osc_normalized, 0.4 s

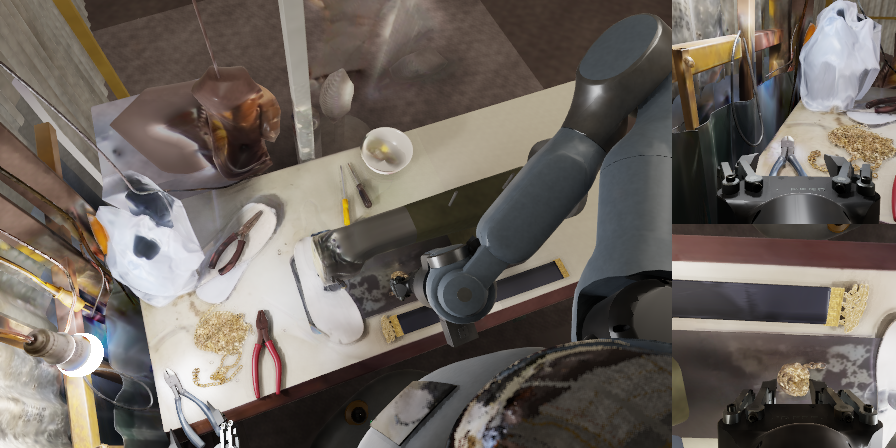R 256 -220 35, 34 -12 -93, 35 94 0, 35. L 324 239 52, 93 -7 -37, -7 -100 0, 73. Camera 142 62 939, 30 -27 -92, -67 -74 0

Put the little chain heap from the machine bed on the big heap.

[-0.049, 0.235, 0.046, 0.146, 0.136, 0.124, 1.00, 0.000, 0.000, 0.000, 0.000, 0.000, 0.000, -0.43]
